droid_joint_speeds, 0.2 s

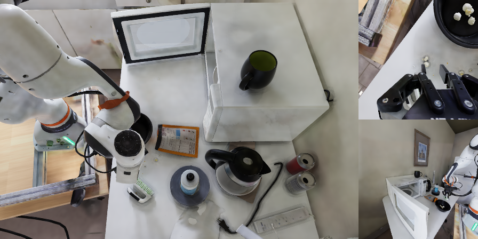R joints -29 1 -14 -160 3 150 16, 236 -221 76, -13 16 -98, 89 45 -5, 34. Camera 357 -515 960, 11 45 -89, 97 -24 0

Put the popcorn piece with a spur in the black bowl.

[-0.05, 0.07, -0.01, 0.04, 0.11, 0.03, -0.32, 0.61]
